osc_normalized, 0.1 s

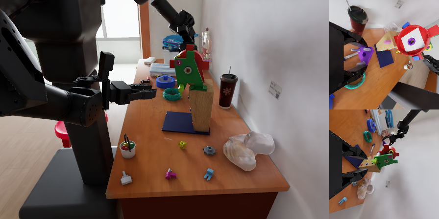R 283 -137 251, 84 50 -21, 52 -86 1, 34. L 473 242 201, -7 -67 -74, -90 37 -24, 62. Camera 307 -780 552, 3 86 -51, 100 -4 -1

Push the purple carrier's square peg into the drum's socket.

[0.000, 0.000, 0.000, 0.000, 0.000, 0.000, 0.26, -0.026, -0.148, 0.074, -0.148, 0.035, 0.006, -0.19]
